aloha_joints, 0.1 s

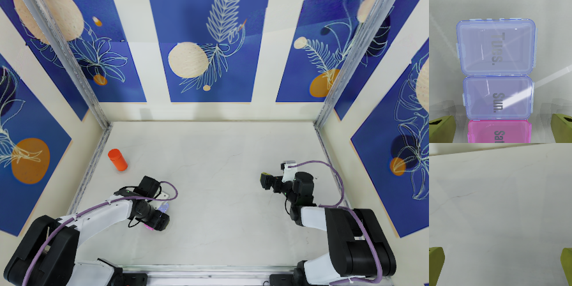R joints -1 89 23 40 -15 4, 386 -271 86, 87 25 -42, 19 -96 -18, 93. L joints -21 83 38 -36 1 7, 223 215 19, 14 -7 -99, -46 -89 0, 73. Camera -73 -30 860, 63 1 -78, 0 -100 -1
[-0.366, 1.443, 0.658, -0.620, 0.026, 0.126, 0.79, -0.021, 1.552, 0.406, 0.695, -0.267, 0.075, 1.00]

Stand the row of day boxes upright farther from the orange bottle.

[-0.371, 1.446, 0.660, -0.620, 0.019, 0.122, 0.73, -0.021, 1.552, 0.406, 0.695, -0.267, 0.075, 1.00]
